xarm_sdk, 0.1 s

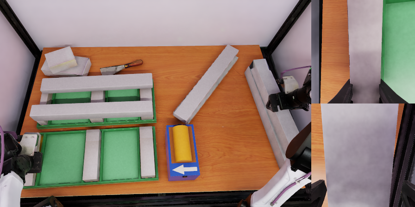R 404 -505 93, 25 3 -97, 13 -99 0, 84. L 188 430 62, 36 25 -90, 9 -97 -24, 24. Camera -6 1 870, 47 -2 -88, 0 -100 2
right.set_servo_cartesian([403.7, -504.8, 92.6, 180.0, -14.6, 7.8])
right.set_gripper_position(807)
left.set_servo_cartesian([187.7, 429.6, 62.0, -165.2, -21.8, -0.5])
left.set_gripper_position(226)

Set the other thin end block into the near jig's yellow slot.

right.set_servo_cartesian([405.6, -501.8, 89.9, 180.0, -14.7, 7.7])
left.set_servo_cartesian([187.7, 426.3, 54.1, -167.1, -18.4, 0.5])
left.set_gripper_position(164)
